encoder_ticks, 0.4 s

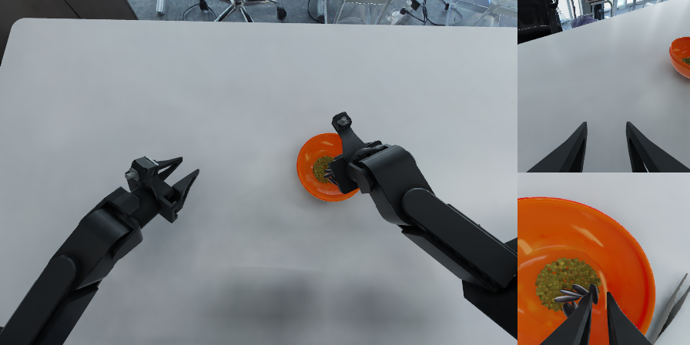R joints -42 31 63 -89 -44 -24 74, 477 -163 39, 29 1 -96, 42 -90 12, 14. L joints 12 -36 -29 101 38 -6 -31, 453 166 100, 72 -51 -47, -58 -81 0, 39. Camera 349 22 552, 21 1 -98, 1 -100 0
1575,2399,2765,1039,1548,1774,2891,14,2182,1636,1718,3196,2475,1983,1697,39

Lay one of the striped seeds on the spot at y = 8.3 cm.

1563,2392,2791,1065,1524,1771,2860,15,2182,1636,1718,3196,2475,1983,1697,40
